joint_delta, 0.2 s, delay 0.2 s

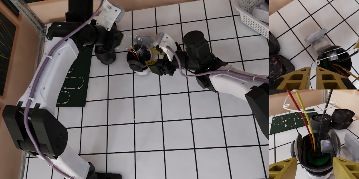R joints 37 124 77 28 -36 -8, 410 113 124, 28 92 -27, 95 -31 -6, 44. L joints -5 103 94 -49 16 21, 449 215 195, 49 -31 -82, -53 -85 1, 4. Camera -10 -20 877, 36 22 -91, 8 -98 -20

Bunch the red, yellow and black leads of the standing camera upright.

R487436462477501501504 L495502461540497497496
